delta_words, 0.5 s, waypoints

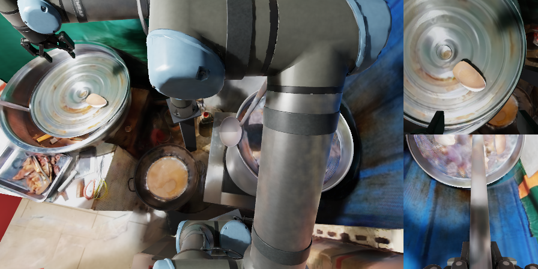R 177 312 303, 71 69 16, -21 -1 98, 24. L -526 592 541, -1 100 5, 97 -1 22, 80. Camera 1749, 0 93 36, 100 0 0

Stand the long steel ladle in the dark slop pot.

R left 200 down 187 away 8 tipnear 1 ccw 9 tipleft 3 close 24 L tipaway 0 open 1
